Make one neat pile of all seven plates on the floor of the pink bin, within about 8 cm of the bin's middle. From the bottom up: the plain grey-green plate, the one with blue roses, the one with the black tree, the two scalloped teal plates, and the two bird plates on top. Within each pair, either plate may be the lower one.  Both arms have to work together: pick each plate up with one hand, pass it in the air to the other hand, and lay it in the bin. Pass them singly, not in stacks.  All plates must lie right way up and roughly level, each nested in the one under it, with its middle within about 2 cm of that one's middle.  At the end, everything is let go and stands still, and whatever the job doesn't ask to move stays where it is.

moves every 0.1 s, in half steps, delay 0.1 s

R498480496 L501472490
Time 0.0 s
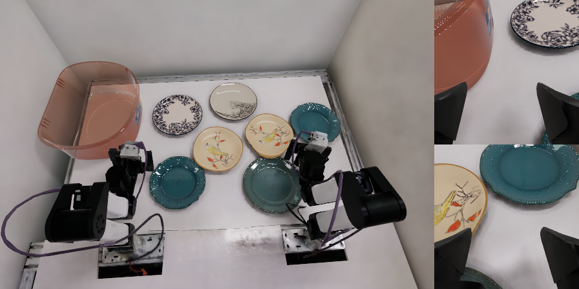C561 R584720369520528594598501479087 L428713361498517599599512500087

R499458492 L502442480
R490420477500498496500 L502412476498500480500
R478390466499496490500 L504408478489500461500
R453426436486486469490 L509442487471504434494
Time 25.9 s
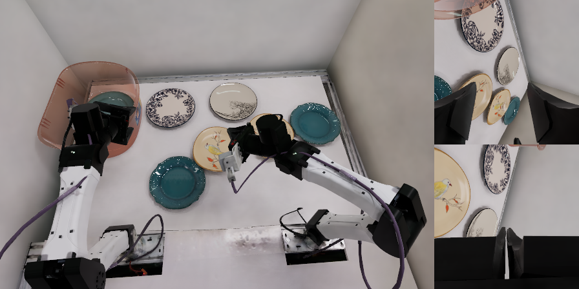C561 R509677358421545541469412536000 L440666362504553585528418550063

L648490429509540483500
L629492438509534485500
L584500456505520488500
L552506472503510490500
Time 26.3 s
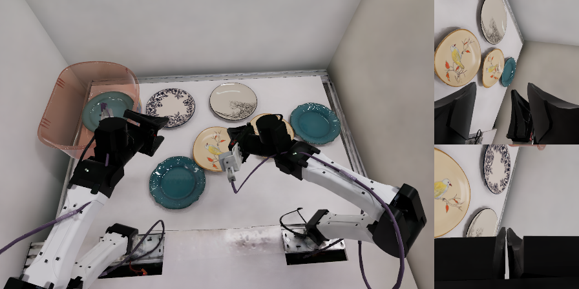C561 R509677358421545541469412536000 L465662352528545585534413535063

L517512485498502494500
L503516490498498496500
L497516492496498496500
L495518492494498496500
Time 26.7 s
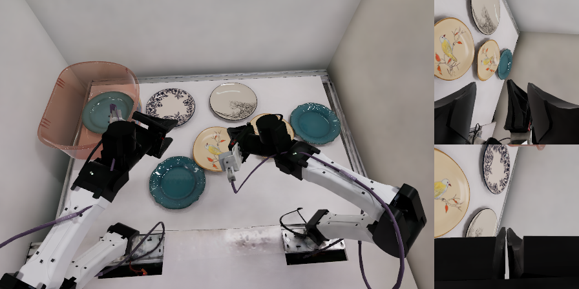C561 R509677358421545541469412536000 L467661351530543585534412533063

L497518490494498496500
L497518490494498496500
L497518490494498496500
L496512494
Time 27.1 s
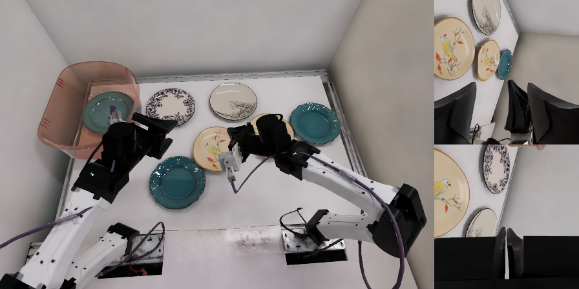C561 R509677358420545541469412536000 L467663351530544585532412534063

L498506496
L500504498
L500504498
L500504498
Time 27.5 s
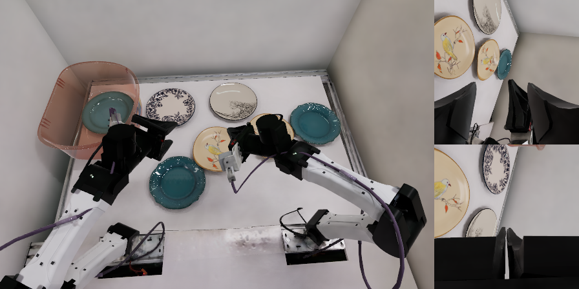C561 R509677358420545541469412536000 L467663350530544585531412535063

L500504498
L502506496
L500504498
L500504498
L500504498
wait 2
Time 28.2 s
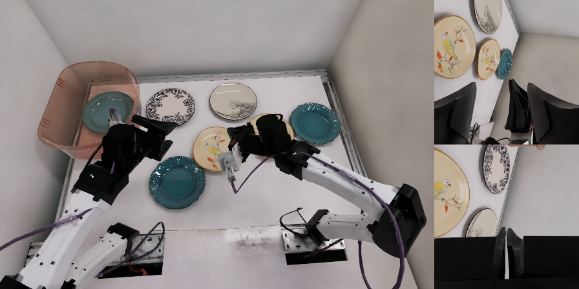C561 R509677358420545541469412536000 L467663350529545585531412536063

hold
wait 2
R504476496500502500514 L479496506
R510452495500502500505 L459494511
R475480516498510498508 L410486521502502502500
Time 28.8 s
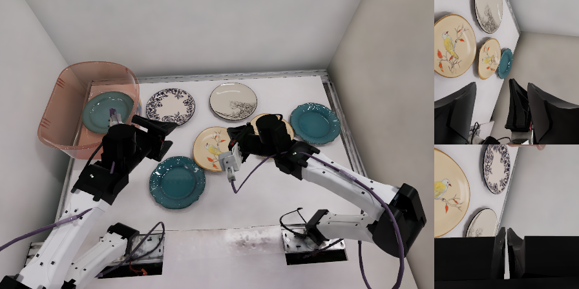C561 R509677358421546540468413537009 L465663351529545584530412537063

R435504539498518500500 L374478527504504504500
R399542563496526502509 L364468528504510504500
R380572573494532502506 L378454523508518505500
R381562585500538506509 L429452515510526505500
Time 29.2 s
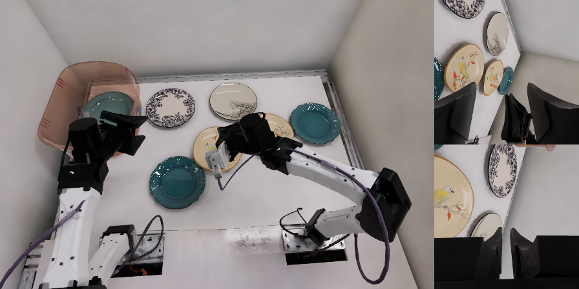C561 R497689362427554541464418544012 L439663357519547586526413542063

R377536593505540512506 L461460507510528505500
R372522597509540517510 L496466496510526503500
R373524595507540517507 L511462493512520503500
R375534591505540514510 L508466495512514503500
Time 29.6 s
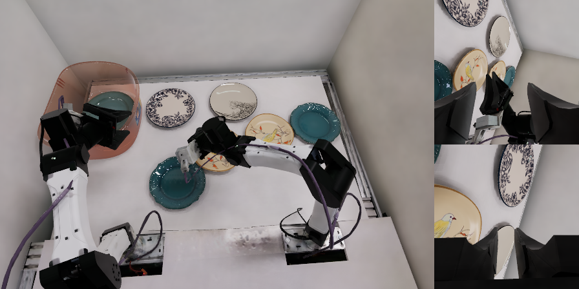C561 R478703375435556551469419549023 L433662358527547584529413540063

R375542585503540512506 L506472496508510503500
R388540578503538510510 L504472498508506503500
R401538569501534508506 L502472500508504505500
R436524549500528506500 L500474502508504503500
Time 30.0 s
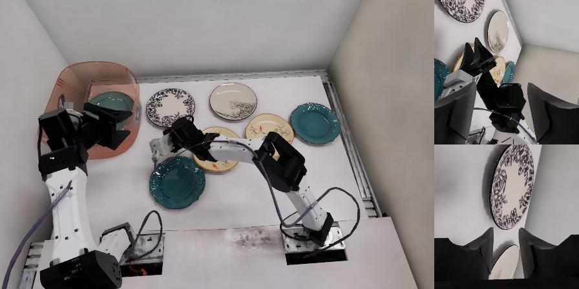C561 R458715386441554560478418552034 L434660358529546584531413537063

R459510535498524504500 L500484500506502502500
R487494517498518502500 L500494500
R493482510500512502500
R498478502500508502500
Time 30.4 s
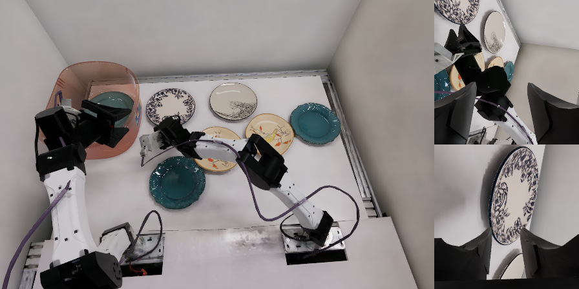C561 R454719391445554564482418554034 L434658358530544585532412535063

R496478502502508502500
R496476502502506504500
R494474502502506504500
R494478502502504504500
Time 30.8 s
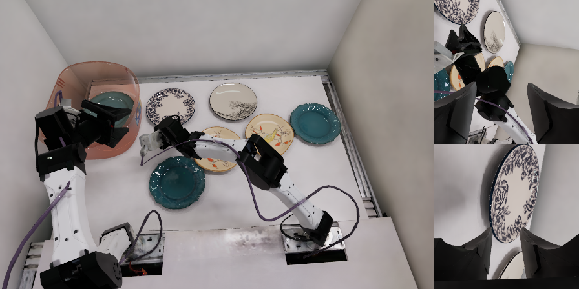C561 R454719391446554564483418555034 L434658358530544585532412535063

R496482502
R500490502
hold
hold
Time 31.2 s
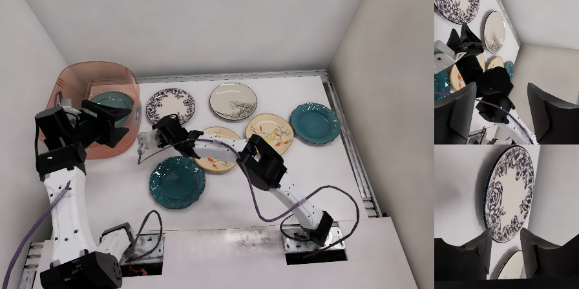C561 R453717391447553566485418555034 L434658358530544585532412535063

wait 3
R502510504
R505522508
R509548517
R512574523
R513592517
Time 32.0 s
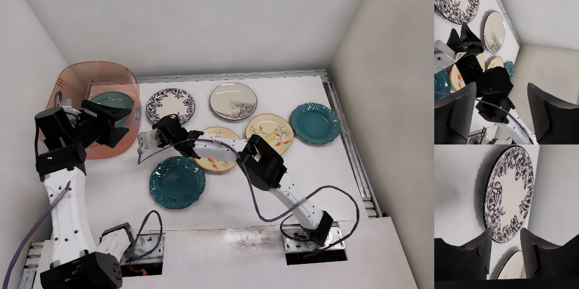C561 R452717391446552566486417554034 L434658358530544585532412535063

R517602513
R517592511
R511570509
R508550507
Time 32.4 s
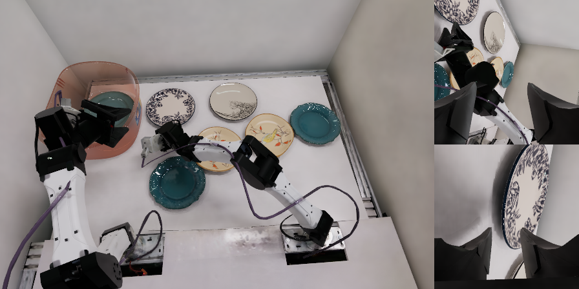C561 R454728392447553566485418555034 L434658358529544585532412535063

R508544507
R507538511
R507538517
R504536532
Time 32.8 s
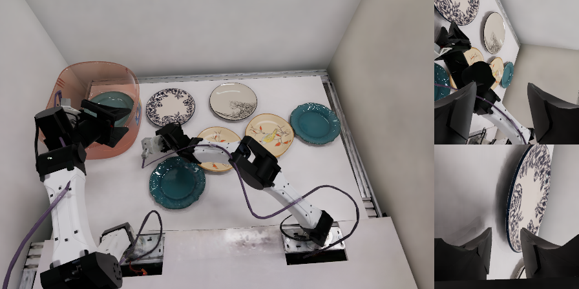C561 R453730393447552566486417554034 L434658358529544585532412535063

R498528548
R494516554
R498514548
R504518528496496496500
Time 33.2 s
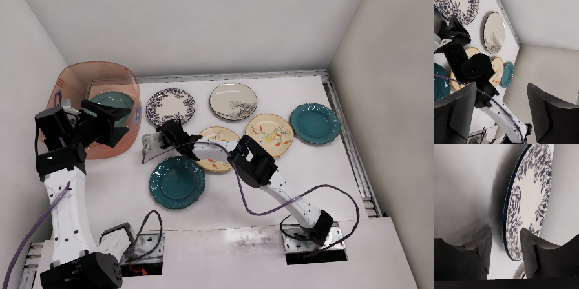C561 R452731399447551568488416553034 L434658358529544585532412535063

R503524512496494494500
R504528502496494494492
R504526502496494494492
R502524502496494496494
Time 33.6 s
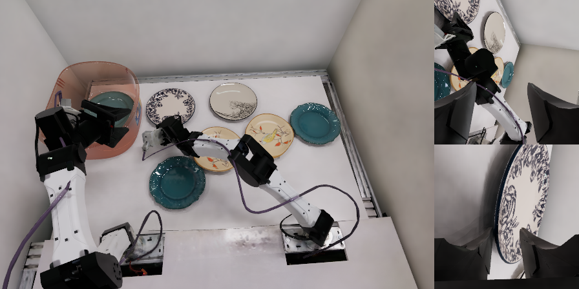C561 R452731401447552567487417554027 L434658358529544585532412535063

R502522502498494496500
R502518504
R504512504
R506506506500500500474
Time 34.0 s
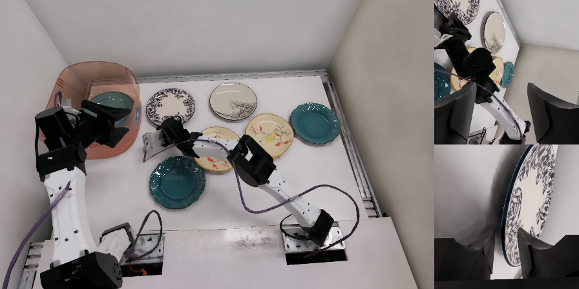C561 R452733400446553566485417554027 L434658358529544585532412535063

R506506504500500500474
R504504502500502500484
R504506498
R504508496
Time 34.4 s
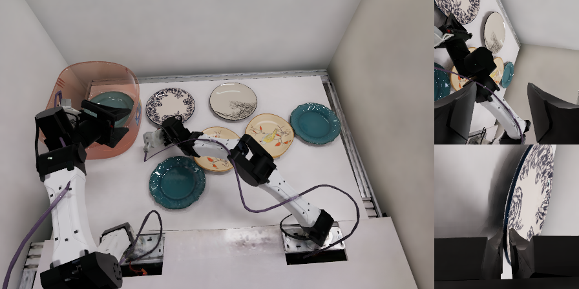C561 R452733401446552566485417553005 L434658358529544585532412535063

R502508496
R502508496
R502508496
R500496498 L520504496
R500486502500500500496 L541506491
R495454508504500500496 L590512479
R491424513510500501496 L629512470500500498500
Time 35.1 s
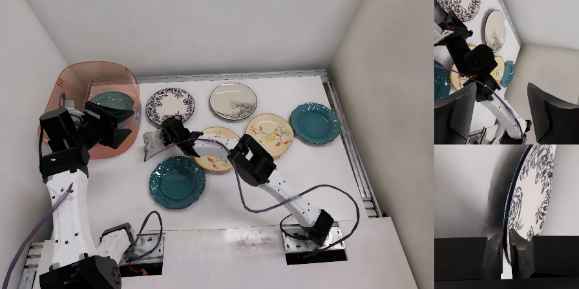C561 R452733401446552566485417553005 L439660356531545584533412535063

R495390518514500503496 L641514468
R498358522520502505496 L628514476500488496500
R512324525525502508496 L581512496500478498500
R524288526529502512496 L543510509500474498500
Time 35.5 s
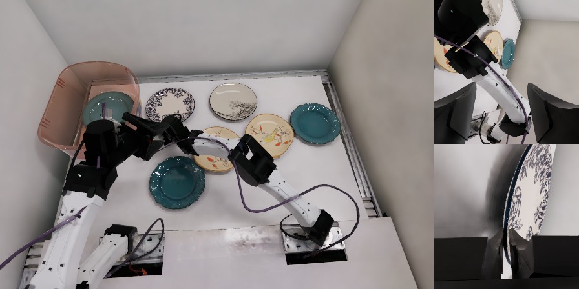C561 R452731402447554565482417553005 L467663347540545580536412532063

R540260525533502515496 L504502520502472500500
R550240526537500519497 L486498523502476500500
R563232519540496525497 L487498519502484500500
R576230508542492529497 L493498514502490500500
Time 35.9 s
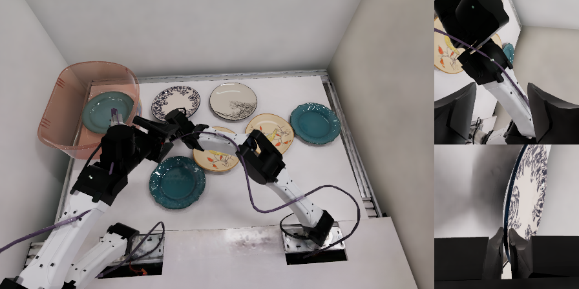C561 R462720401451558565477419554005 L467663349532545583532412535063

R599248489540486531497 L497498510
R610266478538482533497 L497500508
R616282473538480533497 L500500506
R617292469536478533497
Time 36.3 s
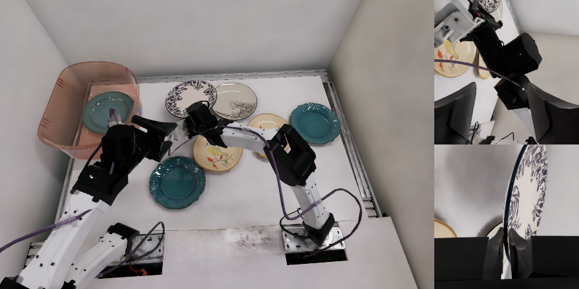C561 R485707395448559562474420555005 L466663350530545584531412536063

R615298469538476531497
R613306464538472531497
R596316453538470529497
R579332438534466525497
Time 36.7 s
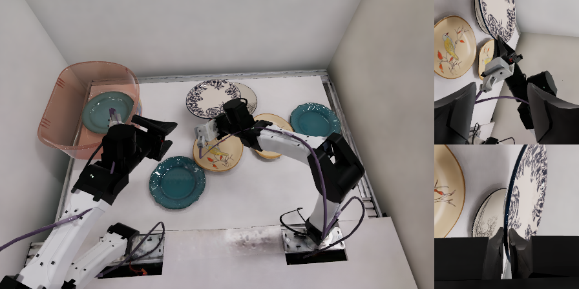C561 R508696388442556559476419554005 L467663350529545585531412535063

R533356408531460520497
R497380381527452516497
R464402371523450514497
R446416368521450514497
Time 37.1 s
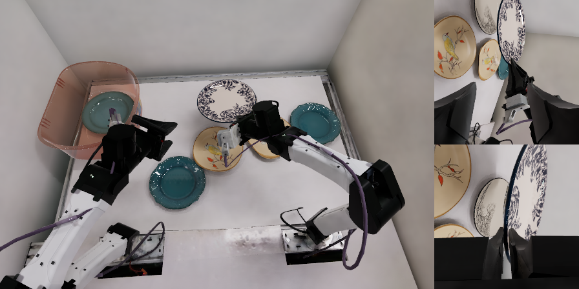C561 R517687373433555551472419551005 L467663350529545585531412535063

R442420395523458516497
R451422426523468516497
R468420466527480518497
R477418490529488518497
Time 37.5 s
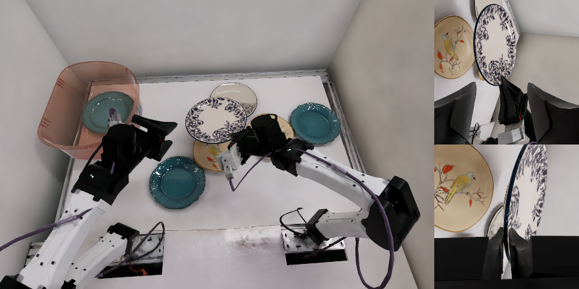C561 R511688358427558537463421549005 L467663350529545585531412535063

R480416502531492520497
R479414506531492520497
R481412509530492522497
R481412509532492522497
